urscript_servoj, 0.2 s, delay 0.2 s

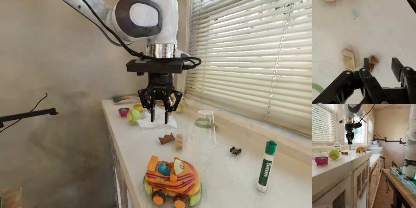R joints -24 -3 9 -123 -1 119 -44, 501 -143 103, -4 -1 -100, -50 87 1, 41. Camera 185 -462 281, 66 70 -28, 73 -69 -1
servoj([-0.4269, -0.0482, 0.1567, -2.1413, -0.0248, 2.0753, -0.7658])
rq_move(136)

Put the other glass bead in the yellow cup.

servoj([-0.4708, -0.0928, 0.0808, -2.2582, 0.0030, 2.1823, -1.0730])
